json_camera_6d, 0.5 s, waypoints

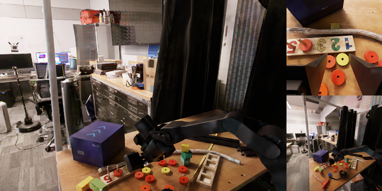R 1 267 720, -32 61 73, 85 -15 50, 46. Camera 506, -2 -96 -27
{"arm": {"position": [0.001, 0.267, 0.720], "rotation": [-0.412, -0.779, 0.472, 0.854, -0.149, 0.499], "gripper": 0.046}}

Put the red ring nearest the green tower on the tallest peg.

{"arm": {"position": [0.166, 0.269, 0.736], "rotation": [-0.101, -0.805, 0.584, 0.993, -0.049, 0.104], "gripper": 0.047}}
